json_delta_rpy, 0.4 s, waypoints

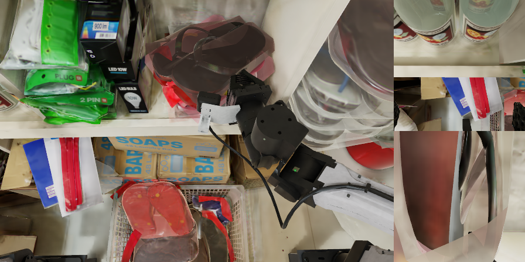R 375 -92 623, 98 21 -6, 7 -3 100, 21. L 277 416 639, 47 -1 -88, -1 -100 1, 94. Camera 58 -2 1060, 40 -2 -92, -2 -100 1

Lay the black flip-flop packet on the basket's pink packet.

{"right": {"position": {"x": 0.8, "y": 0.6, "z": -4.8}, "rotation": {"roll": -1.2, "pitch": 1.1, "yaw": 0.5}, "grip": 0.00}, "left": {"position": {"x": -0.1, "y": 0.0, "z": 0.1}}}
